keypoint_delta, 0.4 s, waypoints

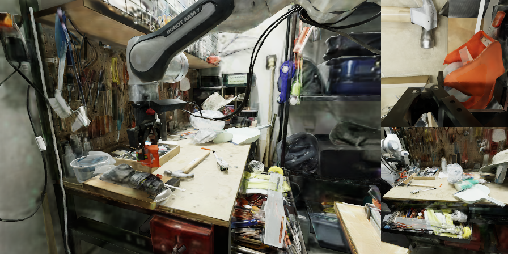R -140 195 566, 0 100 0, -44 0 -90, 61. Camera 291, 0 19 98, 100 2 0

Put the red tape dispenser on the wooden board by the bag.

R503525503483500464518499534
